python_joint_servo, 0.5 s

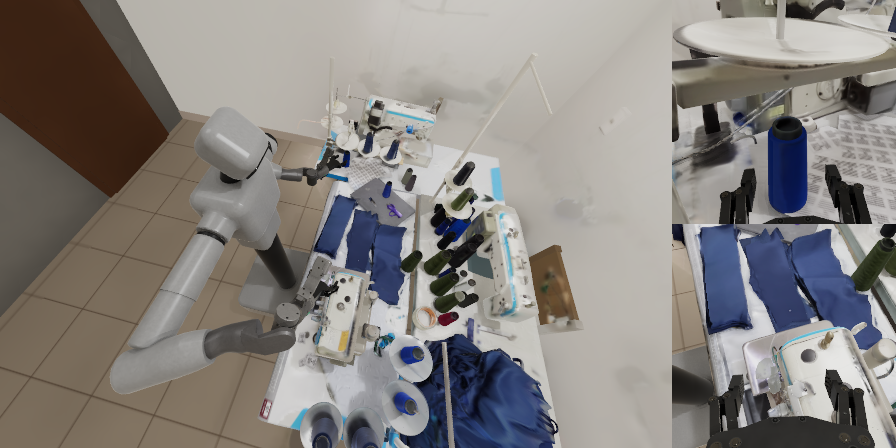R joints -23 92 28 -118 58 31 57, 347 -193 355, 20 71 -68, 96 -27 0, 72. L joints 38 14 -24 -99 -33 -15 36, 233 636 99, 50 85 -14, 86 -51 0, 62. Camera 434 -430 1129, -11 50 -86, 98 22 0
right.servo_j([-0.404, 1.602, 0.492, -2.057, 1.020, 0.540, 0.991])
right.gripper.move(0.072)
left.servo_j([0.667, 0.245, -0.414, -1.726, -0.571, -0.264, 0.632])
left.gripper.move(0.062)

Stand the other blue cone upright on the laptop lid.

left.servo_j([0.638, 0.263, -0.419, -1.681, -0.584, -0.267, 0.612])
